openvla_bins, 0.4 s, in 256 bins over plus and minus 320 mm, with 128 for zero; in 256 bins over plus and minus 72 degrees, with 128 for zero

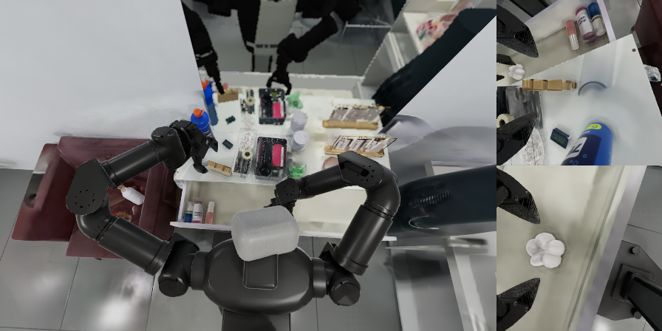R 142 215 1107, 1 36 93, -96 26 -9, 92. L -156 -15 989, 24 42 87, 35 -88 33, 92. Camera 1018, 0 -36 -93

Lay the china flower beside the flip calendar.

128 131 137 128 127 129 255 128 128 128 128 128 128 254
